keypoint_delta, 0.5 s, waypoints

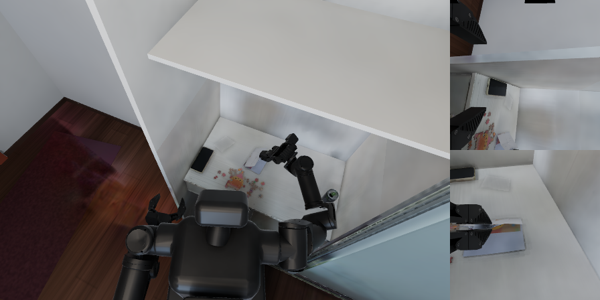R 240 1212 701, -34 84 42, 68 53 -51, 8. L -227 1134 440, 18 24 95, 98 -1 -19, 108. Camera 1302, 2 85 52, 100 -2 0

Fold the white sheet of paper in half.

R508506494505504498493495506
